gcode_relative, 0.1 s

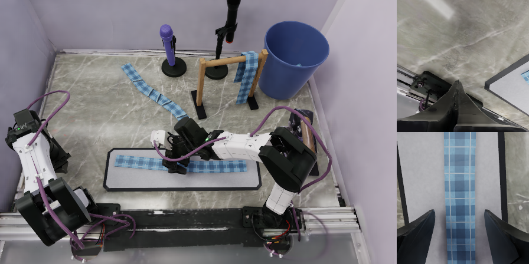R 184 46 44, 2 71 -71, 100 -4 -1, 70. L 125 390 92, 12 11 -99, 70 -72 0, 0. Camera -217 -6 980, 49 -4 -87, 1 -100 6

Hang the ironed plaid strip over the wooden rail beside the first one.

T1 G91 G1 X0.1 Y0.2 Z-2.4 A0.0 B0.0 C0.0 S70.0
